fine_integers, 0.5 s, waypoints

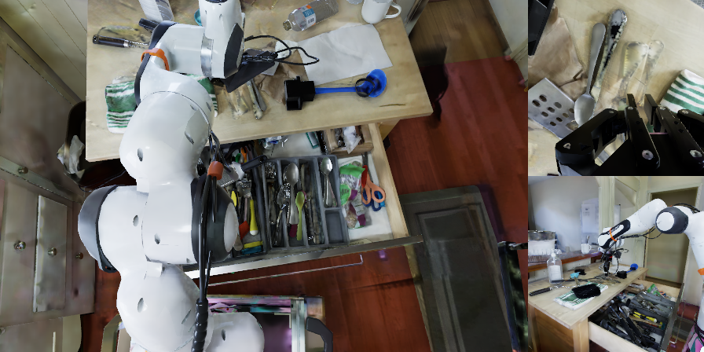R 678 -24 79, 6 0 -100, -58 82 -3, 18. Camera 123 -124 933, 31 0 -95, 2 -100 0
67829,-2417,7902,-9332,29428,-239,1791

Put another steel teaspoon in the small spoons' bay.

77561,3662,6121,-10036,29643,-9,1829
